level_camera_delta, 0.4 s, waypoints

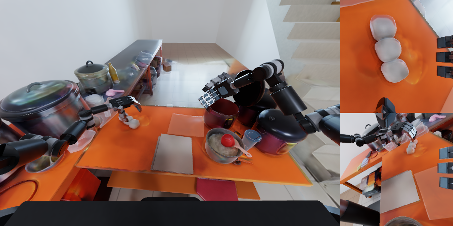R 224 402 632, -84 26 -47, -19 -96 -21, 114, tips -109 -41 144, -160 -172 131, -134 -193 131, -109 -213 122. L -327 634 686, -8 99 -6, 20 8 98, 114, tips -111 43 144, -160 173 129, -136 197 130, -107 213 120. Base. Camera 773, 0 66 75, 100 0 0

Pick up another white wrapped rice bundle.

R446530471482529541500t500500500i500500500m500500500r500500500 L500500500500500500500t500500500i500500500m500500500r500500500 B500500500
